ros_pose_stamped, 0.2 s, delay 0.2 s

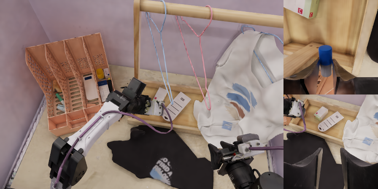R 321 -211 317, 89 34 -30, 35 -94 -1, 35. L 506 72 93, 34 -36 -87, -94 -5 -35, 23. Camera 144 3 912, 46 7 -88, 16 -99 1
right_pose: {position: {x: 0.3207, y: -0.2112, z: 0.3172}, orientation: {x: -0.795, y: -0.142, z: -0.580, w: 0.109}}
right_gripper: {position: 0.0354}
left_pose: {position: {x: 0.5065, y: 0.0720, z: 0.0932}, orientation: {x: 0.678, y: -0.689, z: 0.256, w: 0.002}}
left_gripper: {position: 0.0232}

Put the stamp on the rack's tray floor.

right_pose: {position: {x: 0.3207, y: -0.2111, z: 0.3170}, orientation: {x: -0.795, y: -0.142, z: -0.580, w: 0.109}}
right_gripper: {position: 0.0365}
left_pose: {position: {x: 0.5219, y: 0.0355, z: 0.0697}, orientation: {x: 0.635, y: -0.718, z: 0.285, w: -0.021}}
left_gripper: {position: 0.0000}
